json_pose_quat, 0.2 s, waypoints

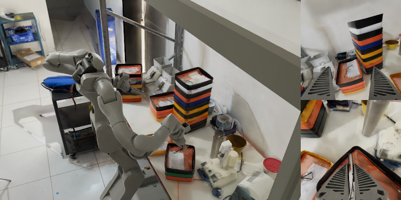R 456 -235 126, 41 18 -89, 25 -97 -8, 16. L 357 248 332, 92 -2 -38, -14 -95 -27, 118. Camera -240 -1385 1410, 31 77 -56, 93 -37 0
{"right": {"position": [0.456, -0.235, 0.126], "rotation": [0.068, -0.966, -0.112, -0.222], "gripper": 0.016}, "left": {"position": [0.357, 0.248, 0.332], "rotation": [0.074, -0.821, 0.133, -0.551], "gripper": 0.118}}

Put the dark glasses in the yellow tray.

{"right": {"position": [0.451, -0.232, 0.134], "rotation": [0.098, -0.965, -0.106, -0.220], "gripper": 0.011}}
